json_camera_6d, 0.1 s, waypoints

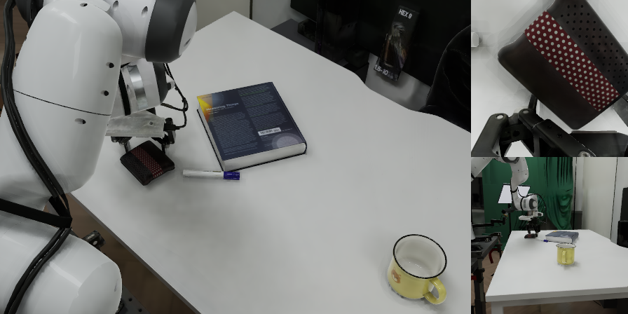R -212 -10 1306, 3 70 71, -100 -2 6, 80. Camera 938, 0 -69 -72
{"arm": {"position": [-0.212, -0.010, 1.306], "rotation": [-0.058, 0.715, -0.697, -0.998, -0.023, 0.060], "gripper": 0.080}}

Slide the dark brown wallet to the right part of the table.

{"arm": {"position": [-0.215, 0.014, 1.270], "rotation": [0.043, 0.713, -0.700, -0.999, 0.037, -0.024], "gripper": 0.080}}
